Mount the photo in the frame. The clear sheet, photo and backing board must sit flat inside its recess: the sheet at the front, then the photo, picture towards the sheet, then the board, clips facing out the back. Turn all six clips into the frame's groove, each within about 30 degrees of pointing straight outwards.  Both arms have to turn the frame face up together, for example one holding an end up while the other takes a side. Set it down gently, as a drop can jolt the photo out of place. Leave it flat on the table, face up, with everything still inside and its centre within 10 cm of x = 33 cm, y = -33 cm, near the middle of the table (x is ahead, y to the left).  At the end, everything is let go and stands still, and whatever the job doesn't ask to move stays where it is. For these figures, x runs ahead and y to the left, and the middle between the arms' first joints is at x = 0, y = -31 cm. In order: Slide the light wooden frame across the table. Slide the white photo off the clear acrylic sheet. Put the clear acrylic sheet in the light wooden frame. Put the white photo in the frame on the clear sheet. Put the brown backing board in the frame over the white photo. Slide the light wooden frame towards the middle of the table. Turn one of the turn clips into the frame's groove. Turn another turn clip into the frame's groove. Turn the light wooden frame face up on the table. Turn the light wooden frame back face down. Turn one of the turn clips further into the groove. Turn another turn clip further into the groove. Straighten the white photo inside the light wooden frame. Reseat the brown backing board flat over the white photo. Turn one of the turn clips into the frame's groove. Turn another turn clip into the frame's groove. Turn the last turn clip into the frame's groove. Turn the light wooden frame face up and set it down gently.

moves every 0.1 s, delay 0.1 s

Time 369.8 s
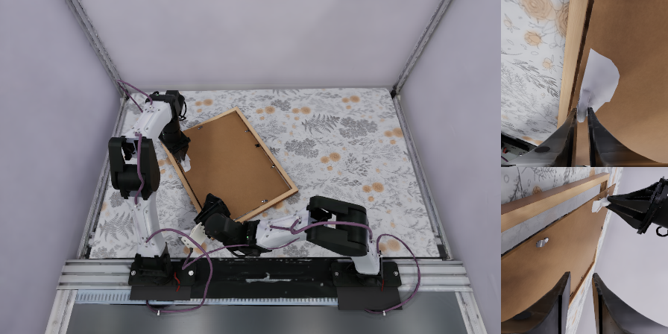C561 R467716337437539567477408532027 L435725384484599498574513566009

R537504455500510507511
R537508457500509507506
R532518469500508505505
R527526479500508503500
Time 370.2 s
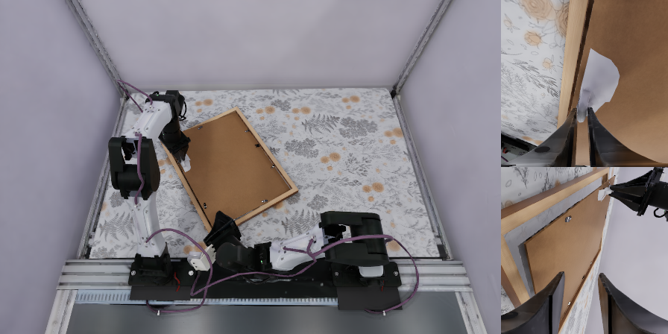C561 R474715323437535569484407532035 L435725384484599498574513566009

R521532489500507502500
R517537493501506500500
R514537495501504498500
R513532498501503496500
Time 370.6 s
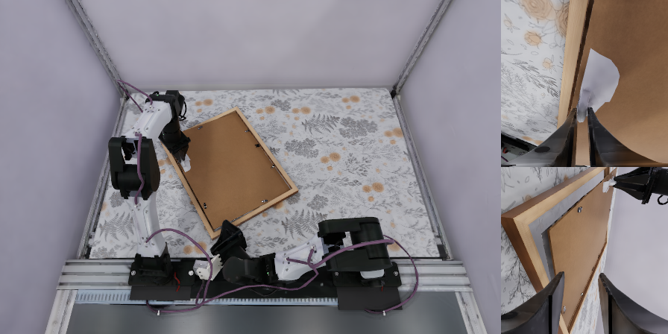C561 R477720320438532572490406534035 L435725384484599498574513566009

R511522500501502496500
R509517500501502497500
R510518500501502496500
R510519500501502495500
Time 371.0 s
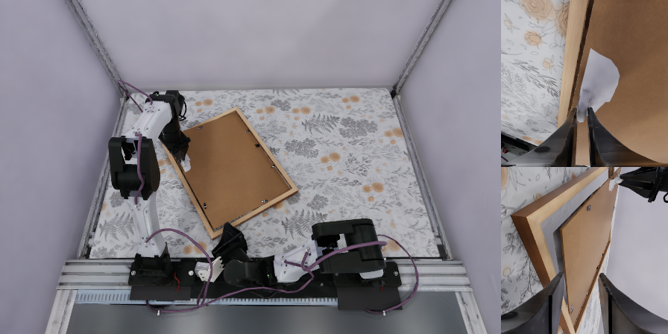C561 R477721320438532572491406534035 L435725384484599498574513566009

R509518500501501495500
R507515500501500495500
R503507500
hold
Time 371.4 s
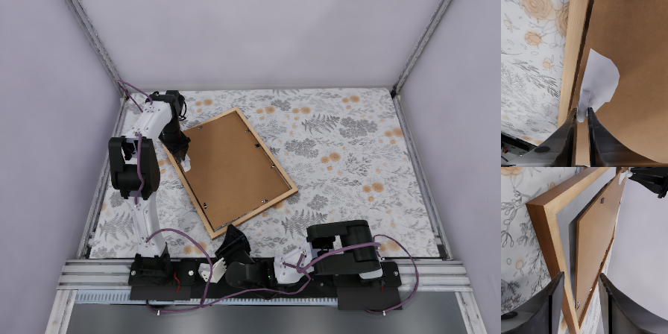C561 R480726320441534573487407533035 L435725384484599498574513566009

R498498500
R499498500
R499498500
R499498500
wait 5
R496500504
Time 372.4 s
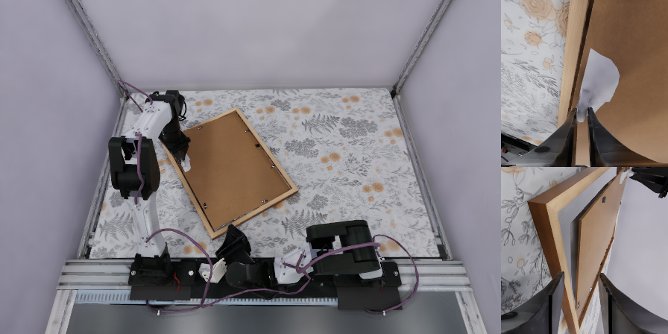C561 R480726320441534573487407533035 L435725384484599498574513566009

R494500508
R491501512
R489502516
R486503518
